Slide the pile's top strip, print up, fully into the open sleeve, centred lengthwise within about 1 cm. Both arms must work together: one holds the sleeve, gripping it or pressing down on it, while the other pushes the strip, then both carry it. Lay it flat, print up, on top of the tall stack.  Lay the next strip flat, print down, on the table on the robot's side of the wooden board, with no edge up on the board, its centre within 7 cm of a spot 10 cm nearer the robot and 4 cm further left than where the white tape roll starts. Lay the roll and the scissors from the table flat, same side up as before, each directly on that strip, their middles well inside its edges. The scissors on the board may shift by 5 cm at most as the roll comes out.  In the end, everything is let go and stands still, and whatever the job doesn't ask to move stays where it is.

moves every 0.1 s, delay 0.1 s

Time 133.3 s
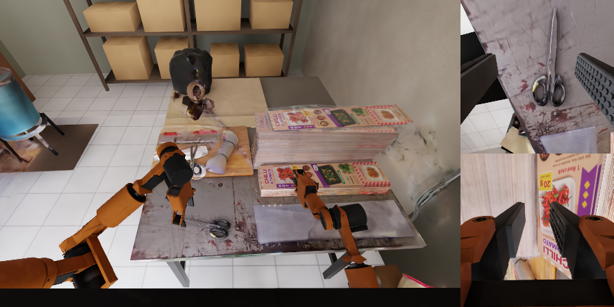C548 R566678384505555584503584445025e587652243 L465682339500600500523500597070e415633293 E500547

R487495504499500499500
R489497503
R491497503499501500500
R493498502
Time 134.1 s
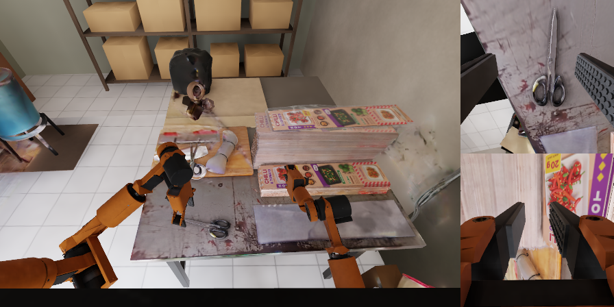C548 R559676386506556583503583444025e578651247 L465682339500600500523500597070e415633293 E500547

R496499501499500500500
R498500501
hold
hold
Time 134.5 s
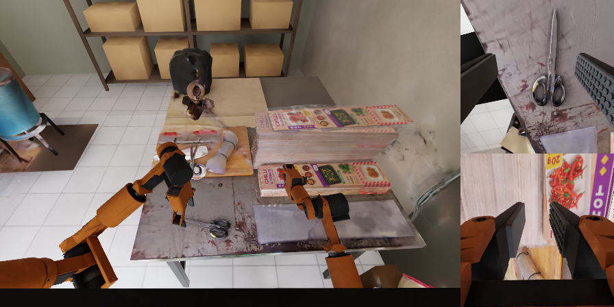C548 R558676387506556582502582443025e577651248 L465682339500600500523500597070e415633293 E500547

hold
R499502505501500500500 L502504501500499500479
R499506510502500500500 L504509503500499500479
R499507512 L505511503500500500484
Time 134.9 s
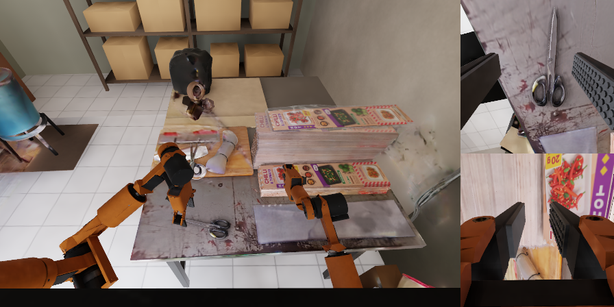C548 R558677389506556583502583444025e577650249 L466683340500600500522500598049e415633293 E500547

R499507512502500500500 L505511503
R499507512503500500500 L505511503
R499508512 L505511503
R499507512502500500500 L505511503
